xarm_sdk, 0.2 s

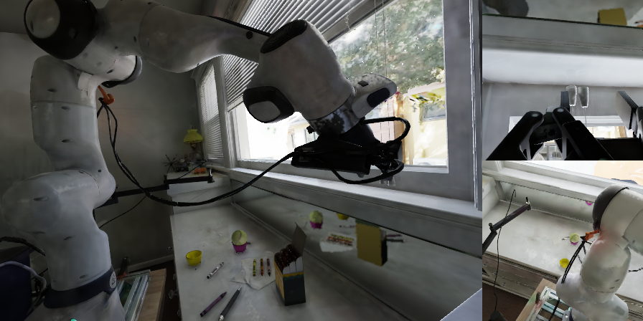R 649 -197 336, 70 22 -68, -27 96 3, 52. Camera 267 -531 415, 25 97 -6, 96 -26 -9
arm.set_servo_cartesian([649.0, -197.1, 336.0, 177.8, 47.3, -165.7])
arm.set_gripper_position(500)

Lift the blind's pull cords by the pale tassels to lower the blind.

arm.set_servo_cartesian([678.6, -200.0, 315.1, 180.0, 46.7, -165.1])
arm.set_gripper_position(502)
